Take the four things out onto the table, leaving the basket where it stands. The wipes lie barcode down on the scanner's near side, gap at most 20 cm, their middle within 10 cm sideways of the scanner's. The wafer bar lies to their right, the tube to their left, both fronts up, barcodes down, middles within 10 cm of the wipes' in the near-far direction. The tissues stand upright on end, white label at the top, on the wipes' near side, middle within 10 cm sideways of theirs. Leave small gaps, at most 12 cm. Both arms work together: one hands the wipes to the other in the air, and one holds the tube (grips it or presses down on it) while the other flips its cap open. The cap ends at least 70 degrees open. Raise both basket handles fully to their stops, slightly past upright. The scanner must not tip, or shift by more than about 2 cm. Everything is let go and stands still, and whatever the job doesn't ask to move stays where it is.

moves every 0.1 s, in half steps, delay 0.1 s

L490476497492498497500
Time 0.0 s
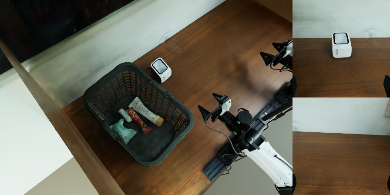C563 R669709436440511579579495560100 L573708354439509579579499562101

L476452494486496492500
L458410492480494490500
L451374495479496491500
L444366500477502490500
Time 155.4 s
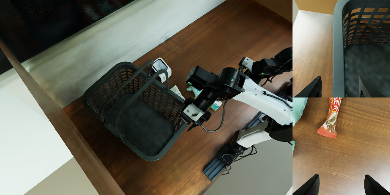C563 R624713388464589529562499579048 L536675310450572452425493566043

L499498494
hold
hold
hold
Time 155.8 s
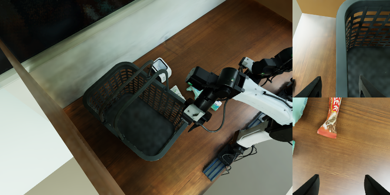C563 R624713388464589529562499579048 L537674309450570449425494566043

hold
hold
hold
hold
hold
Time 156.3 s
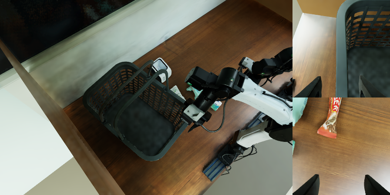C563 R624713388464589529562499579048 L537674309451571449425494565043

hold
hold
hold
hold
hold
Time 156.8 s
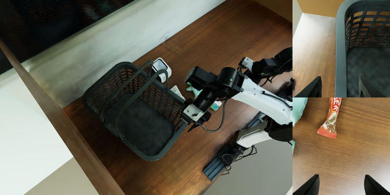C563 R624713388464589529562499579048 L536674309451571449424494565043

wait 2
L499518502
L496532502
L498540503
L504538498
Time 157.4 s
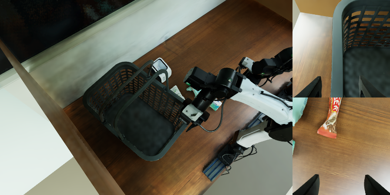C563 R624713388464589529562499579048 L535676309450570450425493565043

L507532498
L508528496
L509520495
L509518495
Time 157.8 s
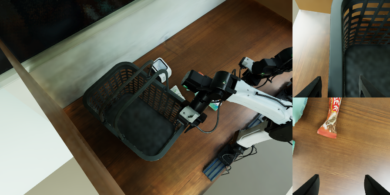C563 R624713388464589529562499579048 L534681310451571449424495565043

L508518496
L511522496
L511520496
L511514496
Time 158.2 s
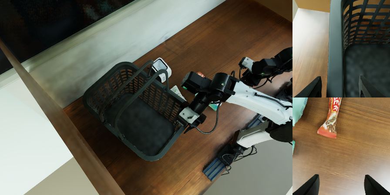C563 R624713388464589529562499579048 L535684310451571449425495565043

L508508496
L508506496
L508506496
L509506495
L509506495
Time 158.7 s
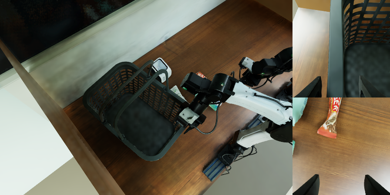C563 R624713388464589529562499579048 L535684310451571449425495565043

L507504498
L504502498
hold
hold
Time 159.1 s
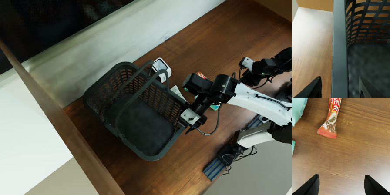C563 R624713388464589529562499579048 L536685309451571449425494565043

hold
L500500500500502500460
L500500500500502500460
L500500500500502500481
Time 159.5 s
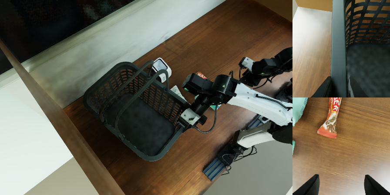C563 R624713388464589529562499579048 L536685309450570450425493565020

L502500501501502498481
L502500501501502498481
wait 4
L499500494
L497500488501506498490
L495500481500506500490
L496500479501506498490
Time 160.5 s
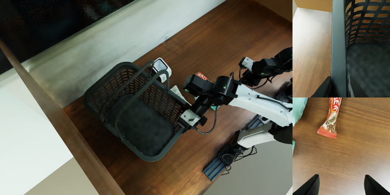C563 R624713388464589529562499579048 L535685308449571451426493567020

L495500486
L495502486501504498490
L495502486
L495502486500504500490
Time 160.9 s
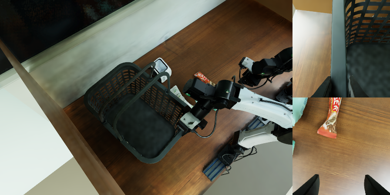C563 R624713388464589529562499579048 L535685306448571452428493569020

L495502486
L495502484500504500490
L494502485
L496502489
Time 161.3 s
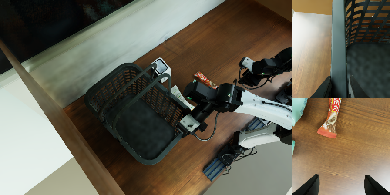C563 R624713388464589529562499579048 L534685303447571454430493571020

L496502495
L498502496
L498502496
L498502496
hold
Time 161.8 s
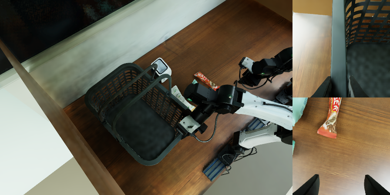C563 R624713388464589529562499579048 L534685303446571454430493571020

hold
hold
L498502499500498500527
L498502499500498500527
L498500499500498500521
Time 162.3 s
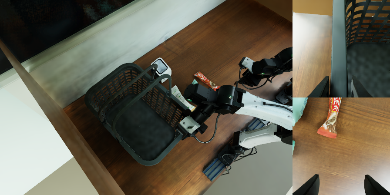C563 R624713388464589529562499579048 L534685302447571454430493571036

hold
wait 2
L500480503
L500458503
L501422511499504504500
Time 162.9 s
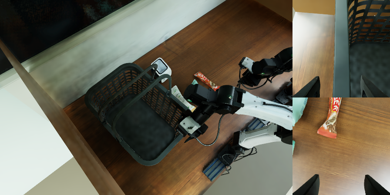C563 R624713388464589529562499579048 L535685302448572454430495571046

L501398518500510510500
L503400525497524513500
L501410531495538514500
L509422535489548511505
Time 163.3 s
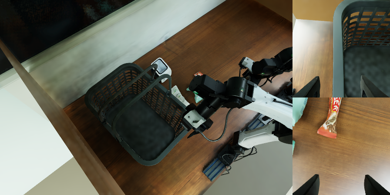C563 R624713388464589529562499579048 L535671304444570456433493574046

L513420538487554513505
L514418541486556515505
L512420543486558515500
L513424545485558513500
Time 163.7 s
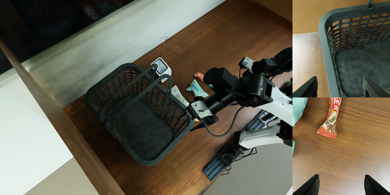C563 R624713388464589529562499579048 L537661308430564468453493588053

L516426548485560513500
L516426548483560515500
L518426549485560516500
L517436546486552515500
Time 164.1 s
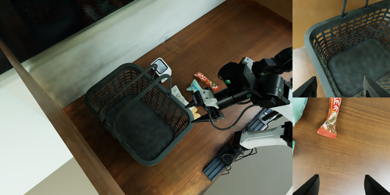C563 R624713388464589529562499579048 L538652313420557483477496597053

L515444542487546513500
L511460531491534508500
L509470525495524506500
L507476518498516506500
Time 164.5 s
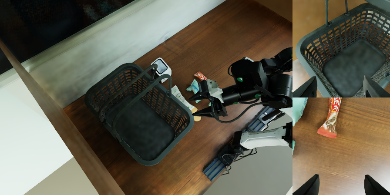C563 R624713388464589529562499579048 L539646317416554495494501600053

L506480512499510507500
L507480511501508506500
L507480511501508506500
L507482508501506506500
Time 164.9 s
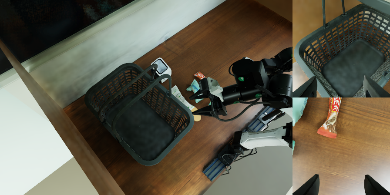C563 R624713388464589529562499579048 L539645318415553497497502600053

L506490505
L503494502
hold
hold
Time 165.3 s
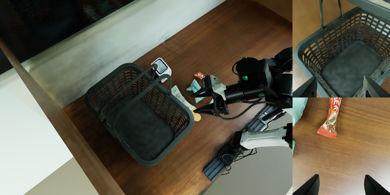C563 R624713388464589529562499579048 L540644319414551499499502600053

hold
hold
hold
hold
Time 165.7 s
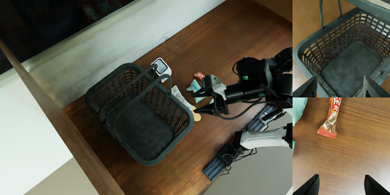C563 R624713388464589529562499579048 L540643319414551499500502600053

hold
hold
hold
hold
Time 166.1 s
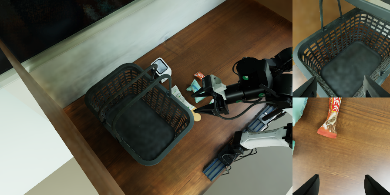C563 R624713388464589529562499579048 L540643319414551499500502600053

hold
hold
hold
hold
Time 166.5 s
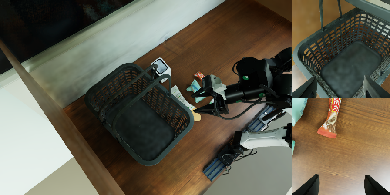C563 R624713388464589529562499579048 L540643319414551499500502600053

done
